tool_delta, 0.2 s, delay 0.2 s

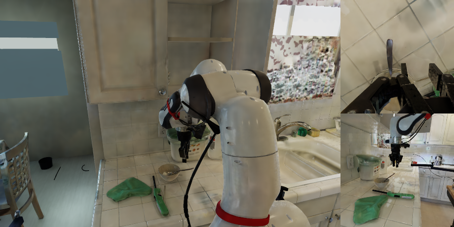R 80 551 912, 6 100 -1, -32 1 -95, 38. Camera 730, 0 31 95, 100 0 0

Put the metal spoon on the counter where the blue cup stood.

R488455519501501497500
